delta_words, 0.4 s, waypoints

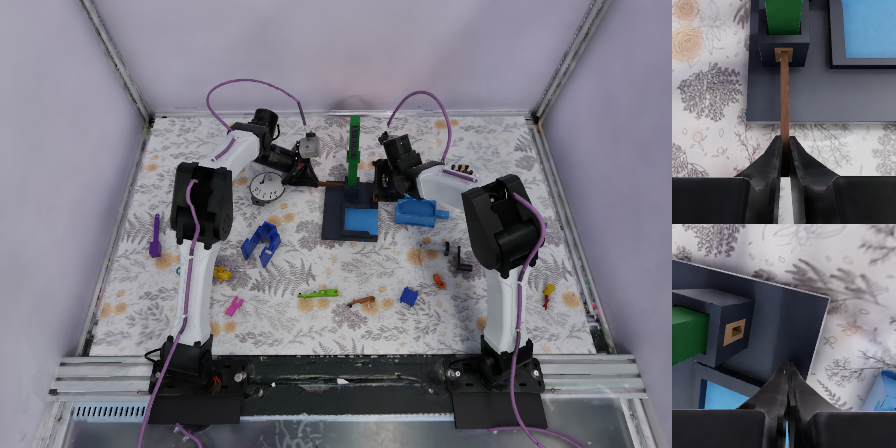R 96 924 637, -34 77 53, 94 30 17, 0. L -55 901 665, 87 49 -4, -5 1 -100, 6. Camera 958, 0 86 51, 100 0 0

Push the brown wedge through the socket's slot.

R right 6 down 24 near 16 tipnear 4 tipright 2 L right 2 down 5 away 1 tipaway 0 close 6
